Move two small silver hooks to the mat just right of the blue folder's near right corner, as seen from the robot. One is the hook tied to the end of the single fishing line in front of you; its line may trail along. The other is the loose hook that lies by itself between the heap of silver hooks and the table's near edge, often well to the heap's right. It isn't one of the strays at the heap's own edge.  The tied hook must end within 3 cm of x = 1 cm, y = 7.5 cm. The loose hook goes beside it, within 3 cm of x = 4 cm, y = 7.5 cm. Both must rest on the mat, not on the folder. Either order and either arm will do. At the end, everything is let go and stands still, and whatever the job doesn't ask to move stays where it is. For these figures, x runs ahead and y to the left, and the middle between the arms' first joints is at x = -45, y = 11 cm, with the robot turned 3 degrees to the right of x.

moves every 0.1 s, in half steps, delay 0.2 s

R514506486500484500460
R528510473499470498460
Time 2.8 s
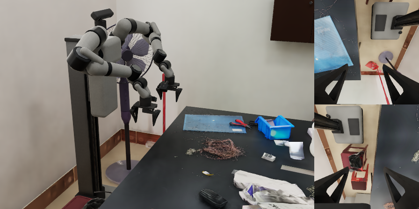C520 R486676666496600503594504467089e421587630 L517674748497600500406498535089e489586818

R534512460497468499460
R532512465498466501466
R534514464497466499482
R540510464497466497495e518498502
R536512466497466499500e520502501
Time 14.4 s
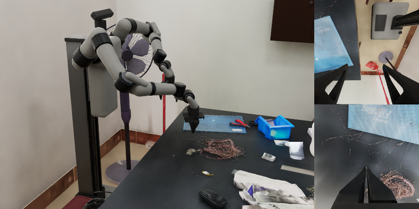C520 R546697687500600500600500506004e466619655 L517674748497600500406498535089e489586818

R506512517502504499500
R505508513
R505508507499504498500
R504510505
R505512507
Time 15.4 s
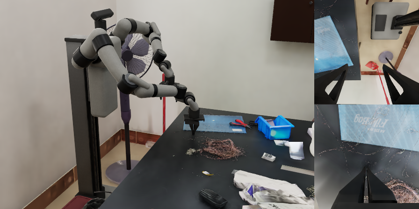C520 R547701691499600500600501501011e468622660 L517674748497600500406498535089e489586818

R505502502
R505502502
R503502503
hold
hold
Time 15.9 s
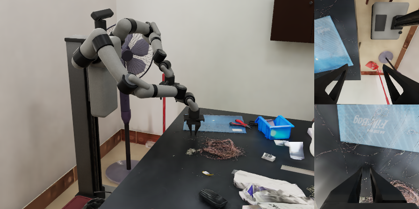C520 R547702691499600500600501501019e467622659 L517674748497600500406498535089e489586818

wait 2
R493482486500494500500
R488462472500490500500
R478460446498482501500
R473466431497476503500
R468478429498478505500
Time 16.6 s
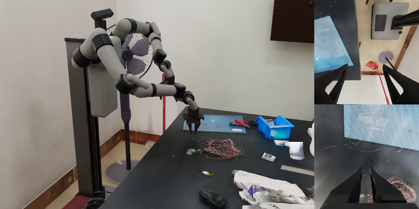C520 R546697687502600501600498509019e464619655 L517674748497600500406498535089e489586818

R466482429499478503500
R467484433500476500500
R472486436498480501500
R476486432498480501500
R476484434500474500500
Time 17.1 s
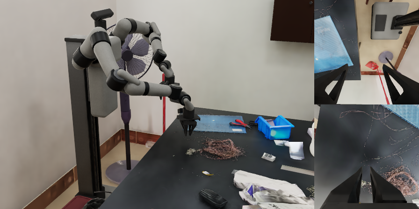C520 R537695671498600499595502530019e456612644 L517674748497600500406498535089e489586818

R478486433499478498500
R477492430499480498500
R474494429500478500500
R477494430497480499500
R477494430497480499500
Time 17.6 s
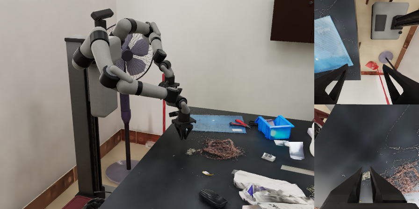C520 R530693657498600501586501552019e450608639 L517674748497600500406498535089e489586818

R477496436499478498500
R479496435499480498500
R487496458498490501500
R491502469498492501500
R490504474499488498500
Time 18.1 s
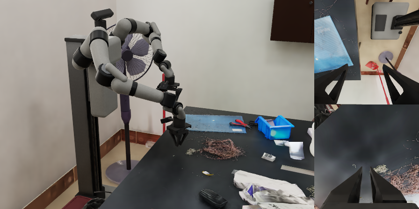C520 R525694643498600500576501565019e447605636 L517674748497600500406498535089e489586818

R492504471499490498500
R489506476500494500500
R493506479500496500500
R495504485500494500500
R495502487
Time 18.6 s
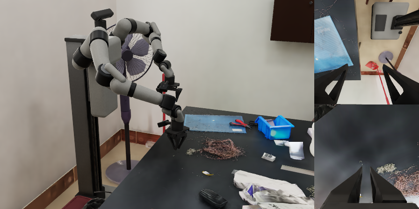C520 R523695637499600500570501571019e447606636 L517674748497600500406498535089e489586818

R497502492502496499500
R500500494
R498502490500498500500
R499500492500496500500
R499500496
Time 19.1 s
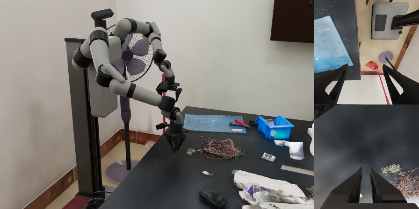C520 R522696634499600499568501573019e447606636 L517674748497600500406498535089e489586818

hold
hold
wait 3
R501508502
R499518503
R498522507
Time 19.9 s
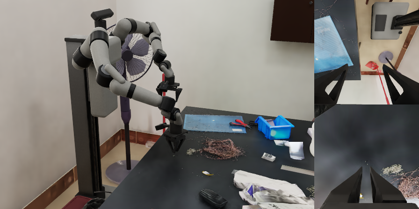C520 R521697633499600499567501574019e448607637 L517674748497600500406498535089e489586818

R498520507
R499514504
R500510500
R502510499
R504510499
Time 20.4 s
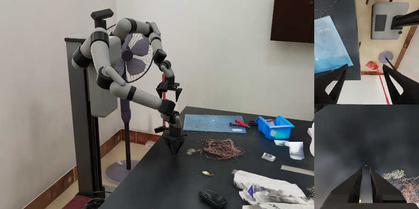C520 R520701635499600500566501575019e448609637 L517674748497600500406498535089e489586818

R503510501
R503508501
R502508499
R500506500
R499506503
